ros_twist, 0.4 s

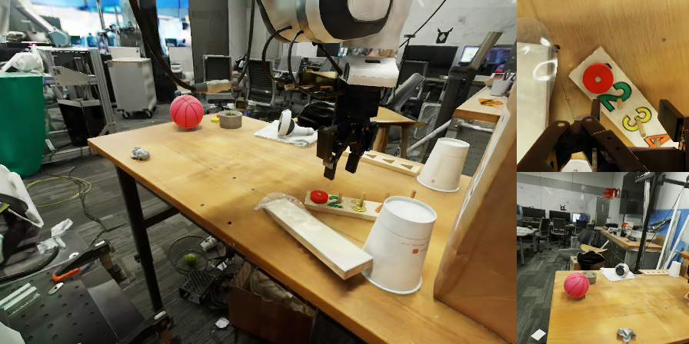R 570 -190 76, -1 3 -100, 97 -24 -2, 54. Camera 130 -370 291, 67 60 -45, 68 -73 4

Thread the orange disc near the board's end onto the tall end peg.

twist: {linear: {x: -0.012, y: 0.022, z: -0.011}, angular: {x: -0.02, y: 0.00, z: 0.31}}
gripper: {position: 0.054}
